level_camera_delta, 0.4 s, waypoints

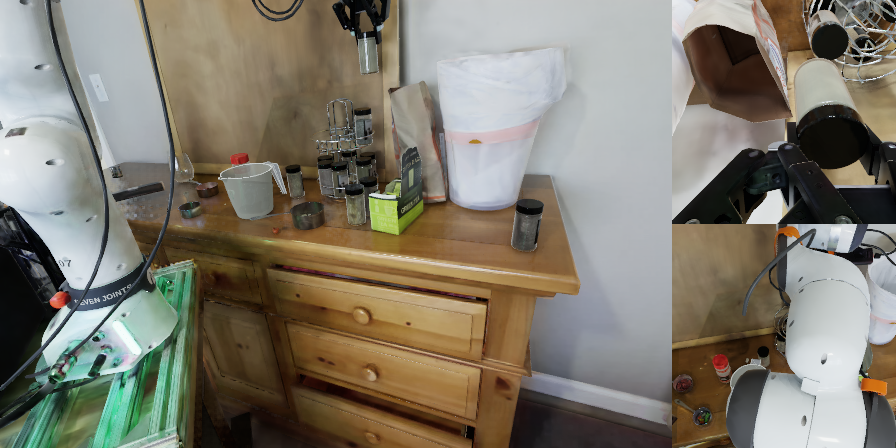R 81 -15 931, 16 96 21, -86 4 51, 43. Camera 373, -5 44 89, 99 11 0

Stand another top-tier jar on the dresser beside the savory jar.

R541517336502511504460
